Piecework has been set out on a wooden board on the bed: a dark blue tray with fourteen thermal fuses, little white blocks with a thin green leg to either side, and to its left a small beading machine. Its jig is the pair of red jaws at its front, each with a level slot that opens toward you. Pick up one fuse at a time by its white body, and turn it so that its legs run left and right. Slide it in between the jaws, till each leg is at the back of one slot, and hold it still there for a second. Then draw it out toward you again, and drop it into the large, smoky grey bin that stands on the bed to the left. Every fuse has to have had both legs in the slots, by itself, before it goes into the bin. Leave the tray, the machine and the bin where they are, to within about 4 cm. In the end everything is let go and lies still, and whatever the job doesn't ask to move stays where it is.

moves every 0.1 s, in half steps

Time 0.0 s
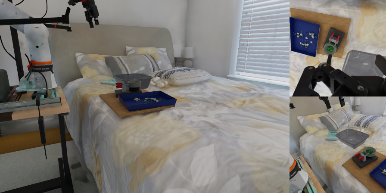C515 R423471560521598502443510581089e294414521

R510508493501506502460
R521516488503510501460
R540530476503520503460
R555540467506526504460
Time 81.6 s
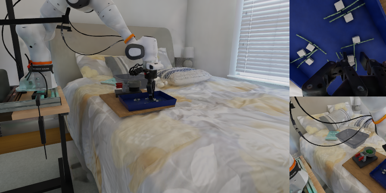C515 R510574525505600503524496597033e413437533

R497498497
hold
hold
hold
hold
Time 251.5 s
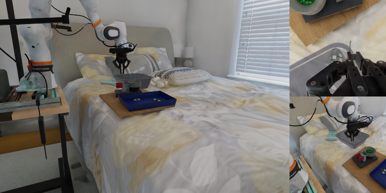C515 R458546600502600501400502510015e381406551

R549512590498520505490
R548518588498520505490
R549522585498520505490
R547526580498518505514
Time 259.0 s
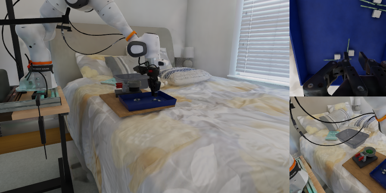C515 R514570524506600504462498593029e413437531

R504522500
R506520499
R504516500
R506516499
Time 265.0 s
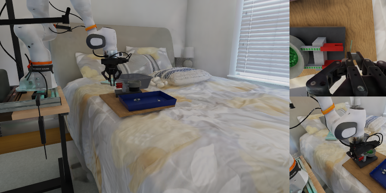C515 R446560556502600505402503479016e379404537

hold
R499500503
R502500504
R502502504
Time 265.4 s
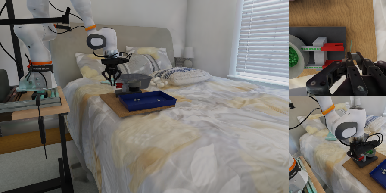C515 R447560556502600504402503479016e379404537

R503502503
hold
hold
hold
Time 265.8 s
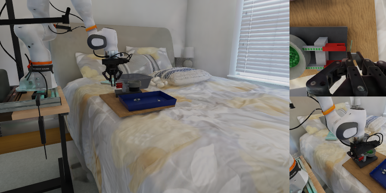C515 R447561556502600504402503479016e380404537

R496498500
R496498500
R497498499
hold
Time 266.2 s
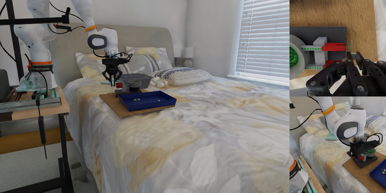C515 R447561556501600503402502478016e380404537

hold
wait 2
R504498500
R510498502
R514498502
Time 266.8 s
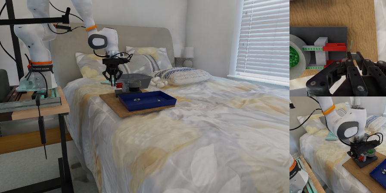C515 R448560556501600503402502478016e380404537

R515498504
R511500504
R505502502
R503504501
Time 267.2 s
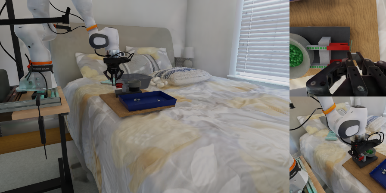C515 R449560556501600503402502478016e380404537

R501506502
R501506502
R501504502
R507502501
R512500503
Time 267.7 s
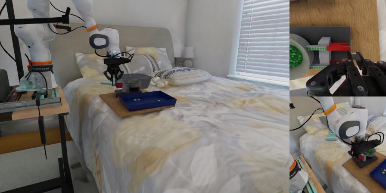C515 R449560557501600503402502478016e381405537

R517500503
R520500504
R520500504
R517502503
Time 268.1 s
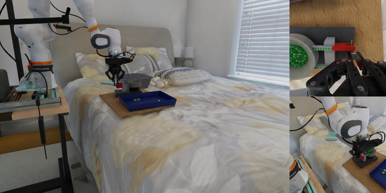C515 R452560557501600503402502478016e382406537

R514502502
R511502504
R507500501
hold
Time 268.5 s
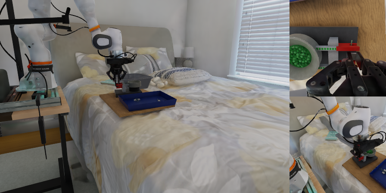C515 R454560558501600503402502478016e383406537

hold
hold
hold
hold
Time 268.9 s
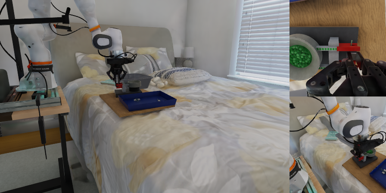C515 R454560558501600503402502478016e383406537

hold
hold
hold
hold
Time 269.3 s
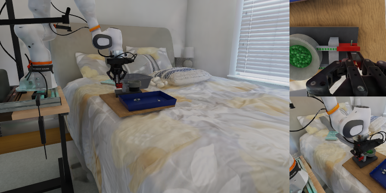C515 R454560558501600503402502478016e383406537

hold
hold
hold
hold
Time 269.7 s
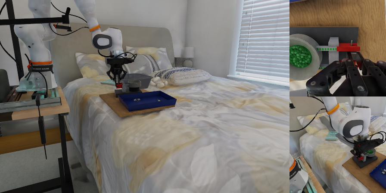C515 R454560558501600503402502478016e383406537

hold
R488500499
R476502495
R457502491
R440502487
R418494482
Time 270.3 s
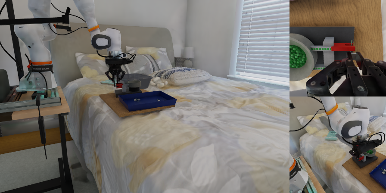C515 R450561557500600502402500478016e382406537

R401488480
R416458487
R433428497501498493490
R466412517501498493490
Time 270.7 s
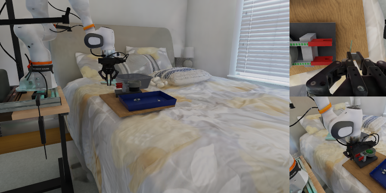C515 R440558557499600504402500479016e374402539

R485408531498496495490
R504430549498496495490
R518454564498496496490
R527476576
